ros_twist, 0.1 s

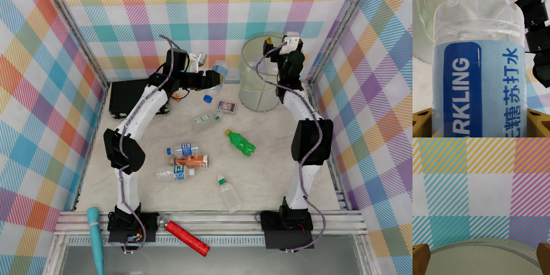R 636 -295 368, 99 1 16, 1 -100 1, 87. L 456 -28 322, 31 -86 -41, -47 -51 72, 61. Camera -159 -1 970, 50 1 -87, 0 -100 -2

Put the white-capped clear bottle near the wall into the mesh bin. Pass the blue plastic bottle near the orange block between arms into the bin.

right_twist: {linear: {x: -0.003, y: 0.003, z: 0.005}, angular: {x: 0.00, y: 0.00, z: 0.00}}
right_gripper: {position: 0.088}
left_twist: {linear: {x: 0.005, y: 0.000, z: -0.008}, angular: {x: 0.04, y: 0.03, z: -0.03}}
left_gripper: {position: 0.037}
